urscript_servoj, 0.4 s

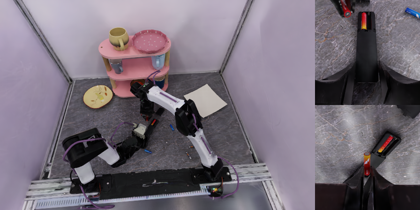R joints 41 133 122 -73 5 48, 328 8 75, 13 2 -99, -10 -99 -3, 9. L joints -59 102 19 63 -24 -8, 244 24 25, 79 -52 -32, -55 -83 0, 38. Camera -176 -25 925, 57 -3 -82, -7 -100 -1
servoj([0.7189, 2.3269, 2.1314, -1.2777, 0.0894, 0.8344]) # right
rq_move(227) # right
servoj([-1.0326, 1.7798, 0.3251, 1.1016, -0.4217, -0.1478]) # left
rq_move(142) # left

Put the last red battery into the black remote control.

servoj([0.6273, 2.2023, 1.8570, -1.2332, 0.0391, 1.2594]) # right
rq_move(255) # right
servoj([-1.0274, 1.7702, 0.3344, 1.0603, -0.4024, -0.1444]) # left
rq_move(255) # left
